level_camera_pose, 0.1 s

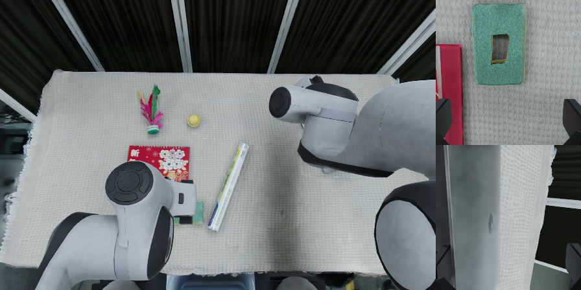R 388 702 387, 74 61 26, 58 -79 20, 85. L -124 698 88, 0 100 0, 1 0 -100, 85. Camera 849, 1 93 37, 100 -1 0
R597675347574561526558421520085 L469675272500600500501500400085

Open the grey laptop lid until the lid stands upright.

R603667349574562526558421520085
